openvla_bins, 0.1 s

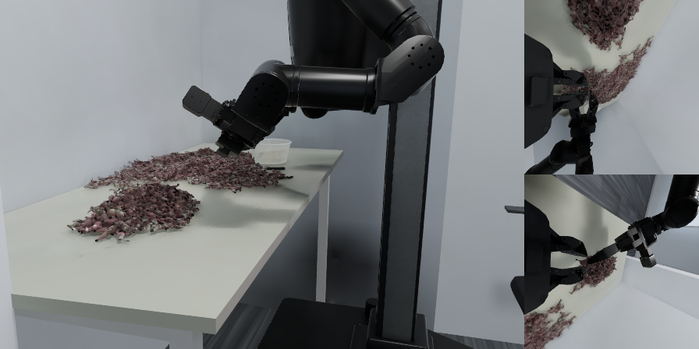R -80 -72 1187, -54 54 -65, -84 -40 37, 23. L -88 -69 1166, -23 12 97, 50 -83 22, 10. Camera 304, 1 -98 -21

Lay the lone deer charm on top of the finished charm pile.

128 128 129 129 129 128 79 127 127 127 128 127 128 0
